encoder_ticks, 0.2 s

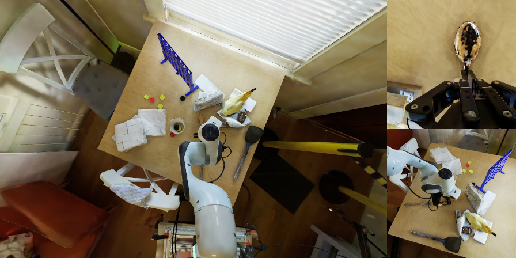R joints 10 40 -5 -103 5 143 -9, 650 62 29, 1 0 -100, -22 97 0, 8. Camera 618 122 962, 6 1 -100, 7 -100 0
2160,2505,1994,877,2100,3680,1941,8

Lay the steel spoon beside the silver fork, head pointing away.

2164,2460,1988,860,2094,3642,1946,0
